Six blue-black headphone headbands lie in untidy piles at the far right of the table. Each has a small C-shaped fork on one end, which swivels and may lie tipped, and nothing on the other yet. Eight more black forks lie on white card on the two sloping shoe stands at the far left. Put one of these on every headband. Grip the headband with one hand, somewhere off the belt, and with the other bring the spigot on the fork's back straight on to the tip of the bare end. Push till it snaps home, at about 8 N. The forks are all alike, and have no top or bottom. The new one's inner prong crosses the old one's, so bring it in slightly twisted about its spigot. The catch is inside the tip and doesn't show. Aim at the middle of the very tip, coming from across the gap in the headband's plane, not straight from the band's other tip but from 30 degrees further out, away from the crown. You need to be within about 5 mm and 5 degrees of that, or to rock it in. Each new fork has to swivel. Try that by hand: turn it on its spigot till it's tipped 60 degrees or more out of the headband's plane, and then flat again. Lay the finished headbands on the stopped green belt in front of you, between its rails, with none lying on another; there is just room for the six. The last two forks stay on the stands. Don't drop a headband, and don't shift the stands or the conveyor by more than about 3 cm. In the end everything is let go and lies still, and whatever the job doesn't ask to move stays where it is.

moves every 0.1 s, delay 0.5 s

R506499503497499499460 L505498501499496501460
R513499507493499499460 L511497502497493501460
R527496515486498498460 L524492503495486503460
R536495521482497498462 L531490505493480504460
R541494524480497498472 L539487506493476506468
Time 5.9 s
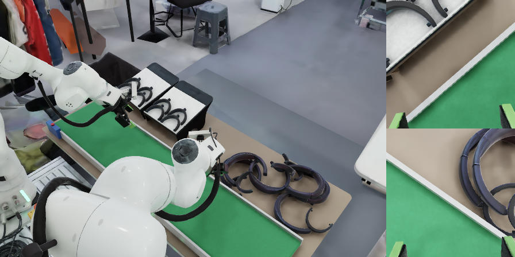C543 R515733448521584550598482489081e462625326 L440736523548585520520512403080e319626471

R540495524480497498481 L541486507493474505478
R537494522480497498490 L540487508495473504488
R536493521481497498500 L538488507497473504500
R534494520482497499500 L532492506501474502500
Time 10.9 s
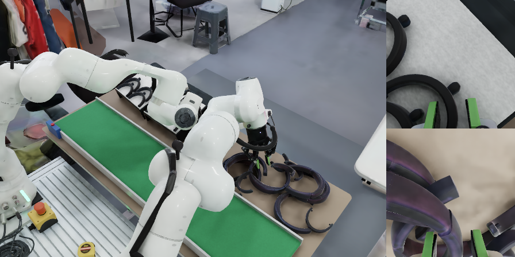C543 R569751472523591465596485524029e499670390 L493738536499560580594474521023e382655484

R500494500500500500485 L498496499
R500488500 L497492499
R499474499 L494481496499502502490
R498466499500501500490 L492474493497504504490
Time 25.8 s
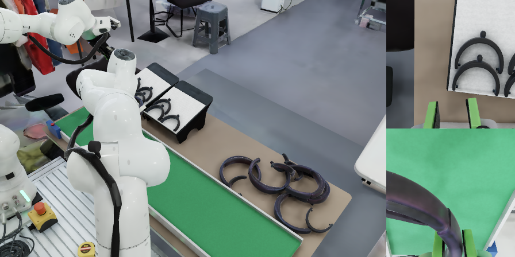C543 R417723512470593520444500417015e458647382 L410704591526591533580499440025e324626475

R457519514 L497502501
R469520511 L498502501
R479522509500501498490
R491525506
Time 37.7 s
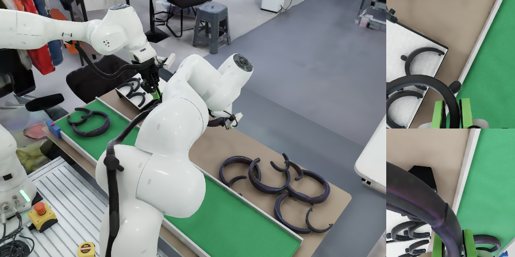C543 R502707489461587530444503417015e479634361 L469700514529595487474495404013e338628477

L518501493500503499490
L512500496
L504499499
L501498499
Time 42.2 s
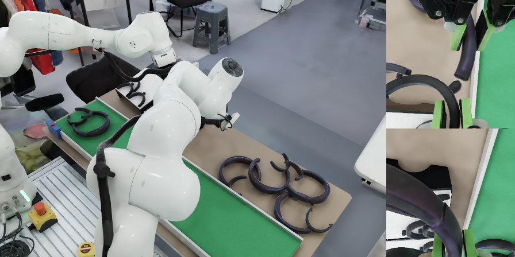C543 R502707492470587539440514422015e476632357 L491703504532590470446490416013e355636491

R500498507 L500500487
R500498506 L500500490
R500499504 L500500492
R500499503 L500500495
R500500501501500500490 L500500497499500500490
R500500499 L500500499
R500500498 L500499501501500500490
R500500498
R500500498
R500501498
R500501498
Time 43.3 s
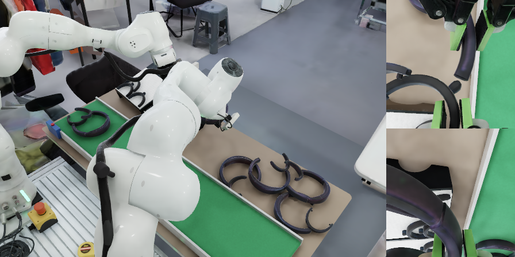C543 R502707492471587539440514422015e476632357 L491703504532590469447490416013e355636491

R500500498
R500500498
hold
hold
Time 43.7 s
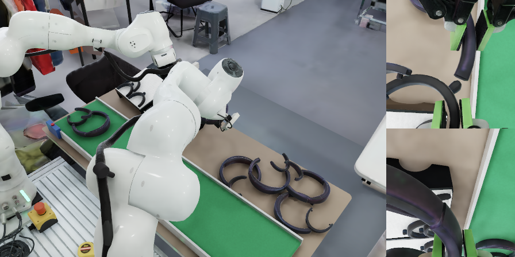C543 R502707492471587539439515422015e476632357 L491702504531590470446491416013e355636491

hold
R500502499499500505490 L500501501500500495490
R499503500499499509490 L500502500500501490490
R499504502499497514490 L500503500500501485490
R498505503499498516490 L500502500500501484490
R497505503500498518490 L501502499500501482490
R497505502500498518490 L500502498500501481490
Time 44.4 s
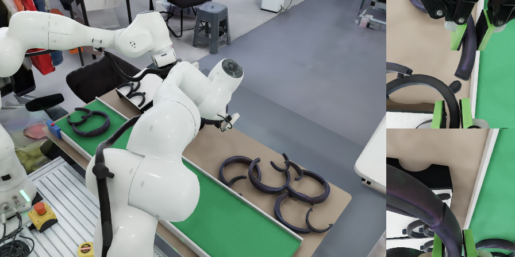C543 R502707492470587540439514422015e476632357 L491702504532590470446491416013e354635490

R496505502500497519490 L500502498500501480490
R496505502500497519490 L501501499500502480490
R496504502500498518490 L502501499500502481490
R496504502499498517490 L502500499499501482490
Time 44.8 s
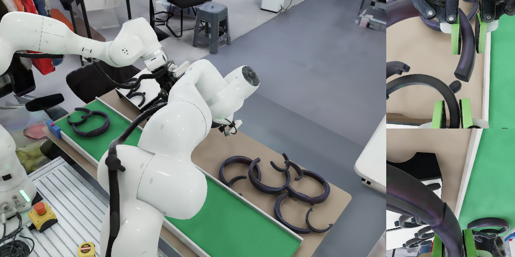C543 R501709492452579538439501421015e481635361 L491703504549581469444502417013e348632486

R496503502499498514490 L502500498500501485490
R497502502500498511490 L502499498500501487490
R499501502500499505490 L502498498500500493490
L502498498
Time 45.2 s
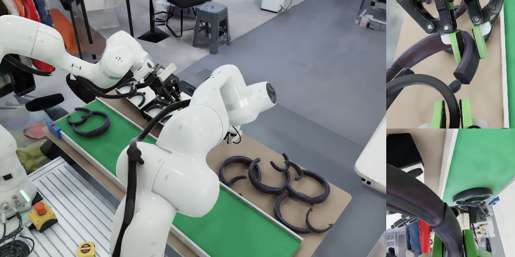C543 R500711492431562537443484419015e487640367 L491704504569565468445518419013e343630481

L501498498
L501499498
R499502501 L501499498
L501499498
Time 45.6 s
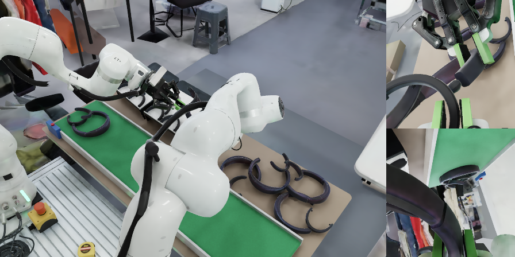C543 R499712492420548535449474418015e493644371 L491705504580550467448529419013e343629481

L501499498
L502499497
L502498498
L502498498
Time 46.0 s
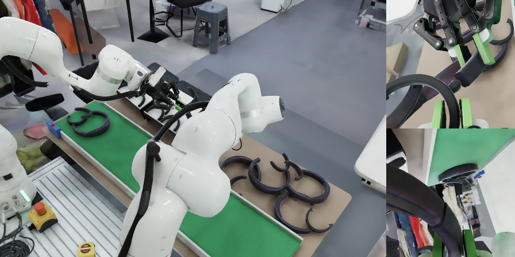C543 R499711492419547535449474418015e493645371 L491705504581549467449529419013e342629481

L501499498
R501500501500501494490 L500499498499500505490
R502499501500502488490 L500499498499500509490
R504497501501503482490 L500497499500500514490
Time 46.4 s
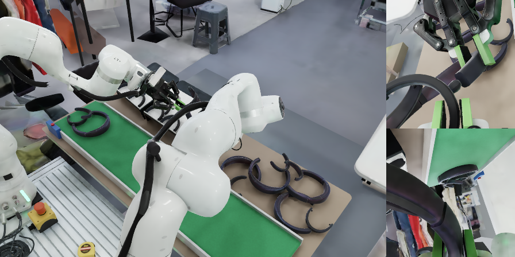C543 R499712492419548535449473418015e493645371 L491705504580549467449529419013e342629481

R504497500501503480490 L500498498500499516490
R504497501500503478490 L500499499500499518490
R503496501500503477490 L499499499500499518490
R502495501500503477490 L499498499500499518490
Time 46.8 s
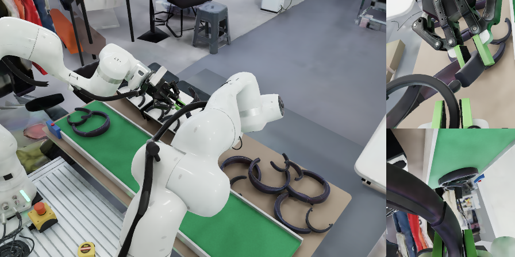C543 R499712492422552535448476418015e492644370 L491705504578553467448526419013e343629481

R502495500501503479490 L500499498500499517490
R503496500501503483490 L501499498499499514490
R502497500501502486490 L501500498499499512490
R501499500500501493490 L501501498500500507490
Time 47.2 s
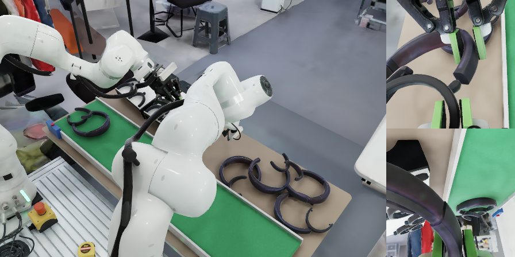C543 R501710492442573537441494419015e484637364 L491704504565569468445514418013e344630482

L501501498
L501501498
hold
hold
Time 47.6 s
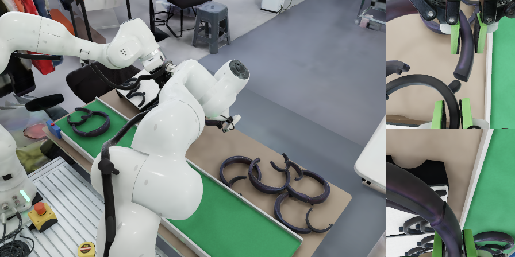C543 R502708492466586538440512421015e477633359 L491703504548582469445501417013e347632486

hold
hold
hold
L500500499500500500514
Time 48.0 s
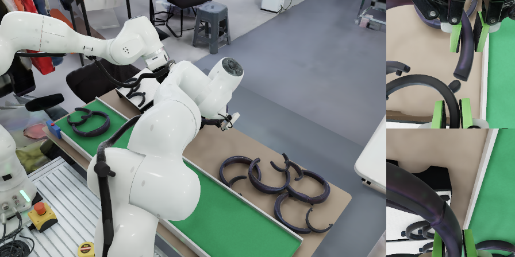C543 R502708492470588538440514421015e476632358 L491703504544584469444499417013e349633487

L500500499500500500512
L500500499500500500512
L498502502
R501498499 L497496503
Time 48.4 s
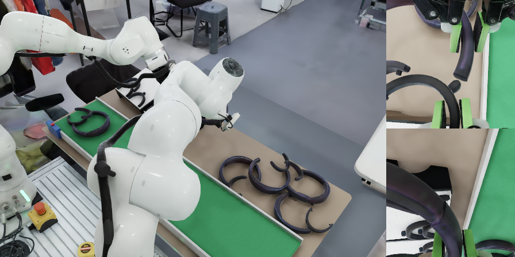C543 R502708492470587538440514421015e476632358 L491703504544584469444499417013e349633487

R501499499 L498489502
L493476506500499501500
L488471512500497502500
L475477525500491505500
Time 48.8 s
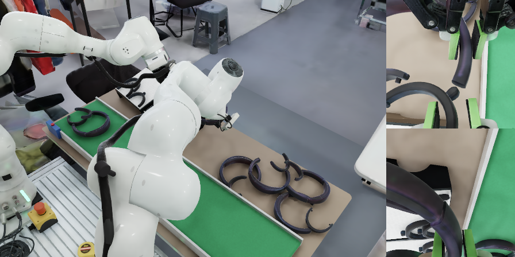C543 R502708492470587538440514421015e476632358 L491702503545584469444499417026e349632486

L468487532500486507500
L463501538500478509500
L463508538501472510500
R491503500500497498490 L465513538502468510500
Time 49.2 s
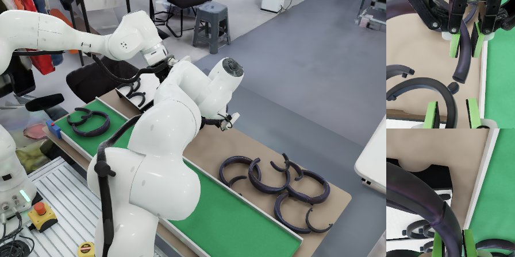C543 R502708492470587539440514422015e476632358 L490696505545584470446499416026e347632485

R481506500500493496490 L467514537502466509500
R461512501499485493490 L467515538503465507500
R450516502499480492490 L467515537504464505500
R441519503498477492490 L466515537504464502500
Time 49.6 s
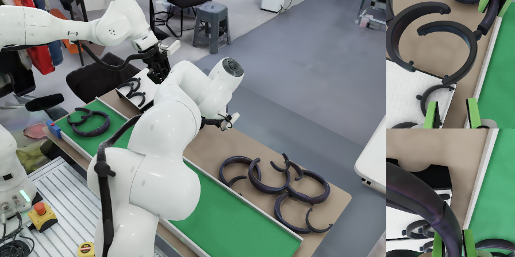C543 R502708492470587538440514421015e476632358 L477691519542589481471493405026e340629481

R442520504499476492490 L466515537505465501500
R442519504499475493490 L468514536506467499500
R442519504498475493490 L471512533506468497500
R445522504498478495490 L479509524505477497500
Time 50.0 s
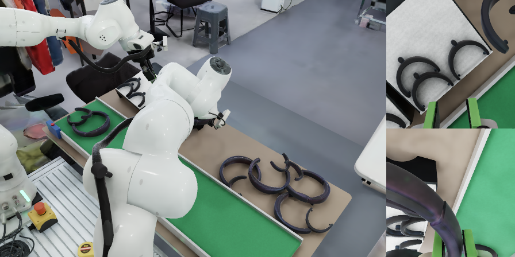C543 R490711492470590533455517412015e474632358 L463697536535594503524495403026e335627476

R448525505499480496490 L485507516503486498500
R454529504499482497490 L495502506501494499500
R456531504499485498490 L497500503
R464533504500488499490
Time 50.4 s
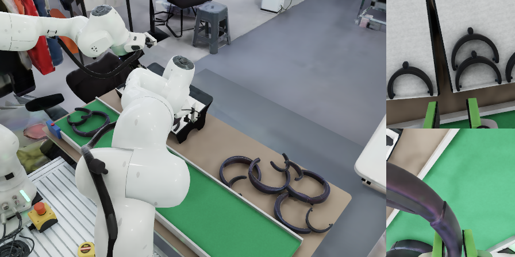C543 R464719493470593520493518402015e470634363 L449702551528593526569499428026e331626471

R472534504500490499490
R486532503500495499490
R493531504
R500526503
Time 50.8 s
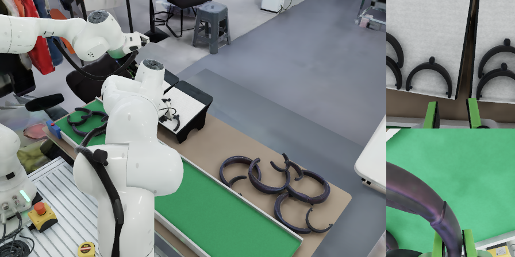C543 R441731493470595508524516404015e467639372 L444705557525591534581499442026e330626470

R500522501
R500513501
R499507501
R499502501
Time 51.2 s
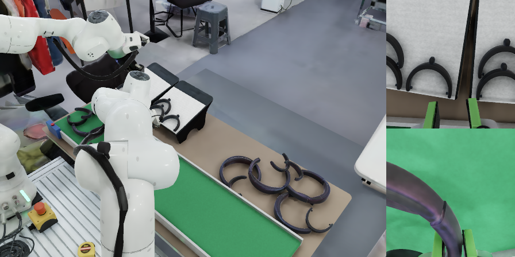C543 R431745494470595504535514407015e465644379 L444704557525591534581499442026e330626469

hold
hold
hold
hold
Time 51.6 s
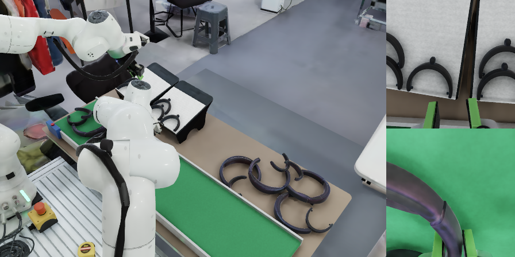C543 R431752494471596504535515407015e465646381 L444705557525591534581500442026e330626469

hold
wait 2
R500500501500499500516
R500500501500499500516
R500500500500500500516 L500502500501498500500
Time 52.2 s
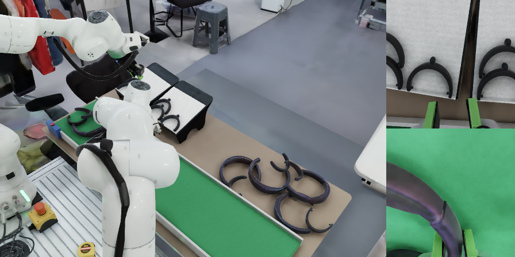C543 R431753494471596504535515407015e465646381 L444705557525591534581500442026e330626469

R500500499500500500508 L500504501502496500500
R501493499 L500507502503492498500
R502486499 L500509504504490497500
R509474496499501500500 L499513505506488497500
R516468495499502500500 L500515505507485497500
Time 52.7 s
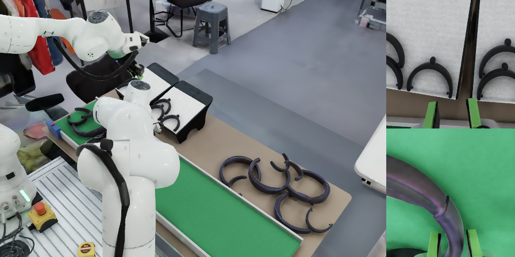C543 R431753495471596505535515408027e465646381 L443705557525591534582500442026e330626469

R532470490498505501500 L500515505507485496500
R543478485498508502500 L501515506507486495500
R554487481498510502500 L500514506508487494500
R556489480498511502500 L501514505508487494500
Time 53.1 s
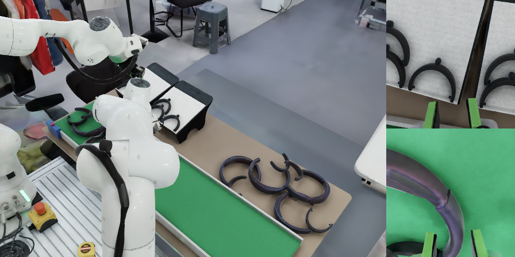C543 R432749494471596505535515408031e465645380 L443708558522588541588500453026e331626469

R555489479497511502500 L501514505507488494500
R556489480497511502500 L501513506507488494500
R556490481497511502500 L500514505507488493500
R556491481497511502500 L501514504508488493500
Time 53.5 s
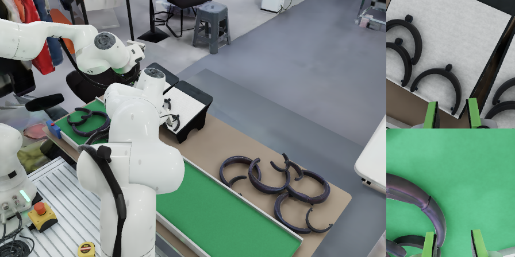C543 R447738490471595505525513404031e468640373 L442714560516582554596498473026e333627469

R556494480497511502500 L500514505508489492500
R556497480497511502500 L501514505508489492500
R556499481497511502500 L501512505507490493500
R556500481497511502500 L502510504507492494500
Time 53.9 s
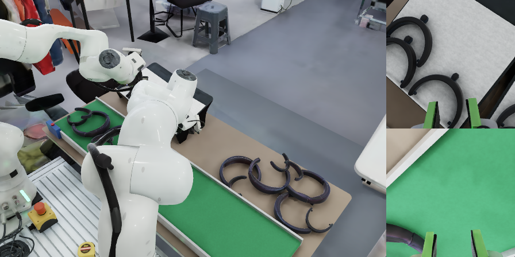C543 R472733482470595507508509401031e473635365 L441720562512575565599491491026e336627472

R557499482498511502500 L502507503505495495500
R557500483497511502500 L501505502503497496500
R557500483497511503500 L501502500
R557500484497511503500 L502501500
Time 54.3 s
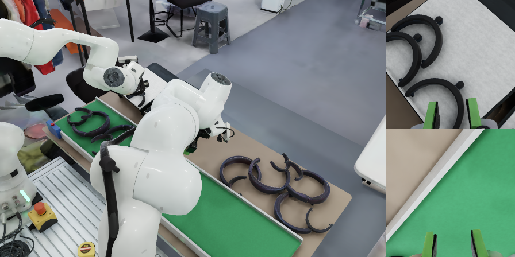C543 R497731474469595508490505401031e477634361 L440725564508565575598481507026e338628477

R558499483497511502500 L502501499
R557499483497511502500
R557499484497511503500
R558500483497511503500
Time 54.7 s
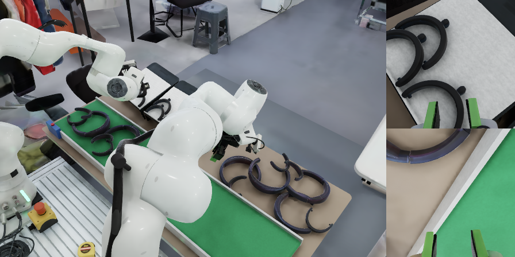C543 R523731465468594509472500404031e483635361 L440728565506560580596474512026e340629481

R558500483497511503500
R557499484497511503500
R557499485497511503500
R558499485497511503500
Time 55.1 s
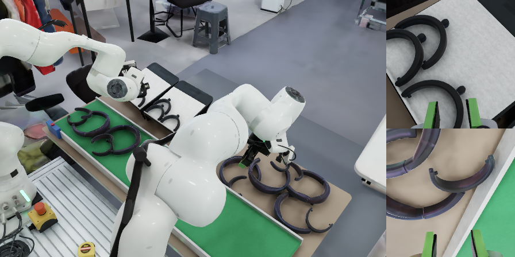C543 R548731457467594510456495410031e492640363 L440728565506560580596474512026e340629482

R552498486497509502500
R546498488497508502500
R530498493498506502500
R519499496500503502500
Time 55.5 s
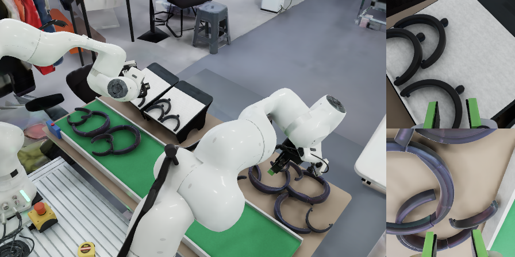C543 R573731449466593512441489420031e504648367 L441728565506560580596474512026e340629482

R507499500
R501498501
hold
hold
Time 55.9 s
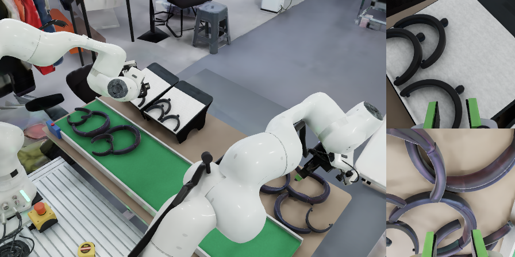C543 R594731442465593512431484429031e517662369 L441728565506560580596474512026e340629482

hold
hold
R499507500 L501504502
R498514500 L502508504
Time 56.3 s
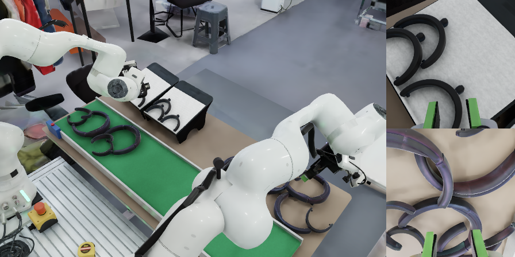C543 R597731441465593513430483431031e521667369 L441728565506560580596473512026e340629482

R497529500501500499500 L504515506
R496538499501500498500 L506517507
R494539499 L506517507
R494535499 L505515507
R496525500 L504513506
R496520500 L504512505
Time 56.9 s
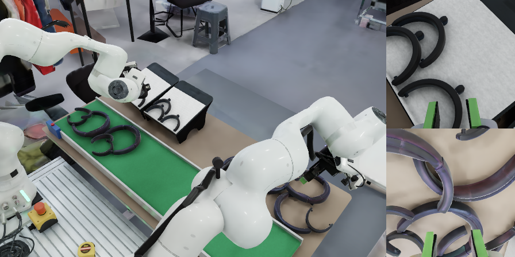C543 R597735441464592513430483431031e521666369 L441731566506560580596474512026e341630485

R498512501 L503508504
R498508501 L502505503
R500503501
hold
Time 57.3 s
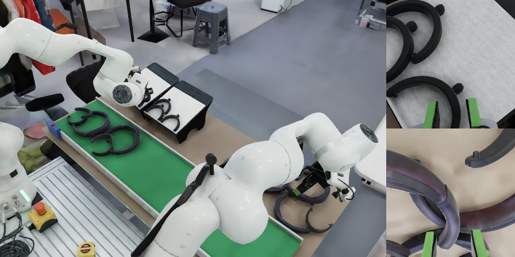C543 R594751441465593513430484431031e518664370 L443738569506560580596474512026e344632494

hold
hold
R501500501501500499469 L500499500500500500474
R501500500501500500469 L500499500500500500474
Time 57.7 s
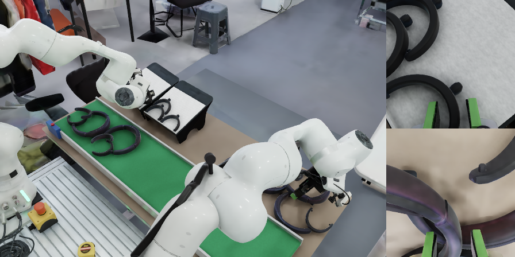C543 R593756441466593514430484431031e518664370 L444741570506560580596474512026e345634498

R499500499500500500472 L500499499500500500478
R500499500500500500482 L500500499500500500486
R500499500500500500485 L500500499500500500486
R500499500500500500485 L499500499500500500486
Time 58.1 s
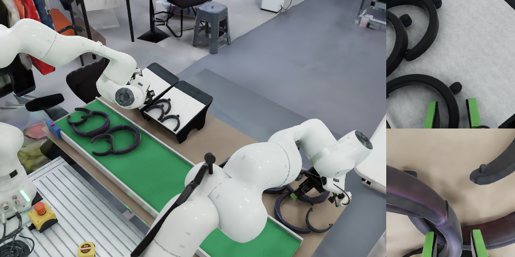C543 R593756441466593514430484431029e518664370 L445741570506560580596473512024e345634498

R500494500500500500485 L498495499
R500490500 L497491499
R499477500 L497482495498502502490
R499470500 L497476491497503503490
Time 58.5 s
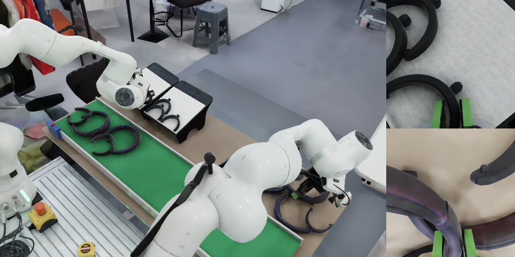C543 R593756441466593514430485431015e518664370 L445741570506560580596473512014e345634498

R492462503 L500469486496507506490
R485462506 L502469482494510510490
R474462513501499500490 L505471480491512512490
R467463516502498500490 L508471480491514513490
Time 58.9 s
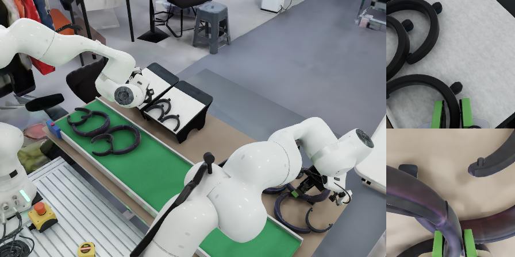C543 R593752441466593515430485431015e517662370 L444738570506560580596474512014e344633494

R460470519502498500490 L509471478491516513490
R457475521502498500490 L508470477491516513490
R452483525503498500490 L509468477490517512490
R449486526504498500490 L509469477490519512490
